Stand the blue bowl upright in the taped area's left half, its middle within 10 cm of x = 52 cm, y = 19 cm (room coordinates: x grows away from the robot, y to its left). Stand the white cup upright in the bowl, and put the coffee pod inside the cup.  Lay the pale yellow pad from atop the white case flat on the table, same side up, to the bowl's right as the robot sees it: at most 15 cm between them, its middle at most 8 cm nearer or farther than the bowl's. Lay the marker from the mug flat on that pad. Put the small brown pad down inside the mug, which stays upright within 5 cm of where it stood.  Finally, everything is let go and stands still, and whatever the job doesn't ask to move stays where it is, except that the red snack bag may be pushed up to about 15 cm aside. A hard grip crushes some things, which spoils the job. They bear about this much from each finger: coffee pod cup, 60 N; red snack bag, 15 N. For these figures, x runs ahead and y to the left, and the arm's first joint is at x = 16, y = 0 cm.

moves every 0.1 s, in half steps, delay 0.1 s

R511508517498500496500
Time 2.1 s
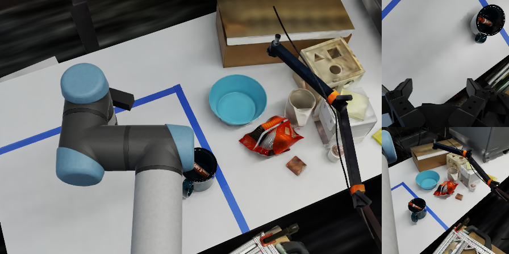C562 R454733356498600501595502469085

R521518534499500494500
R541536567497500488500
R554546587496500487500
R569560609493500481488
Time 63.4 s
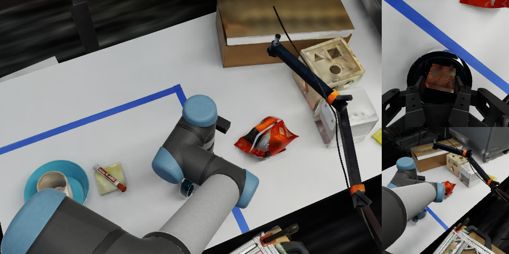C562 R505788375500600500586500449046

R500494500500500500505
R501494502
R501496502
R501496502
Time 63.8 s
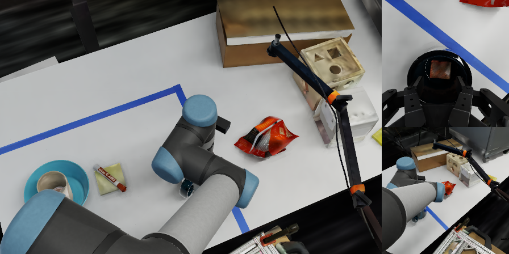C562 R505788375500600500586500449051

R501496502
R501496502
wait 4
R501478502
R500454500
R500416500500500500509
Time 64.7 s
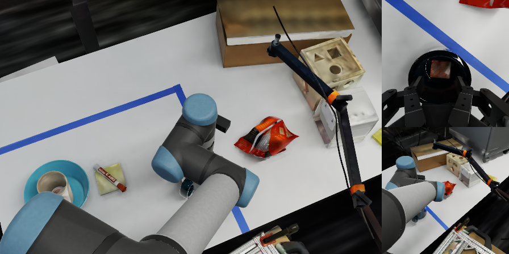C562 R505784375500600500586500449051

R500396500500500500509
R501394502500500500533
R501408502502500499525
R501434502500500500523
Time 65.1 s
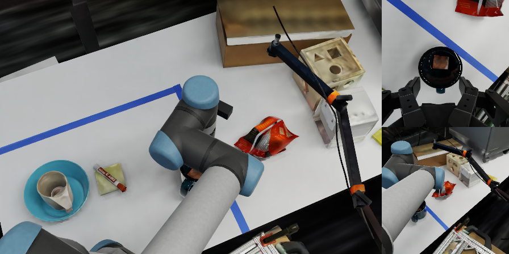C562 R505766375500600500586500449074

R500452500500500500510
R500478500
R500490500
hold
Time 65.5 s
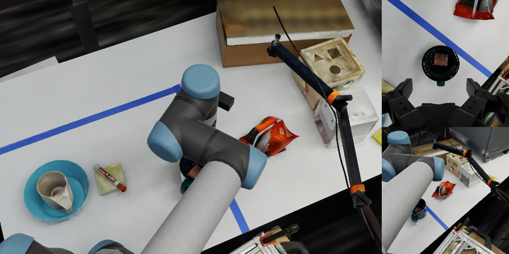C562 R505760375500600500586500449085

hold
hold
hold
hold
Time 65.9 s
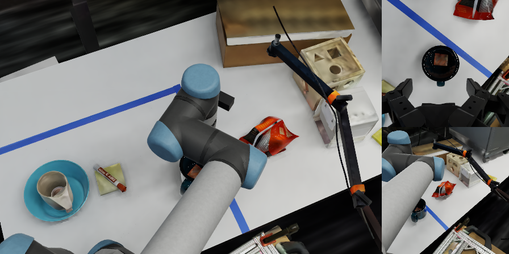C562 R505760375500600500586500449085

hold
hold
hold
hold
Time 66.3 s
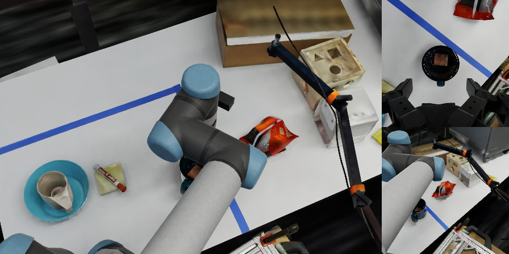C562 R505760375500600500586500449085

hold
hold
hold
hold
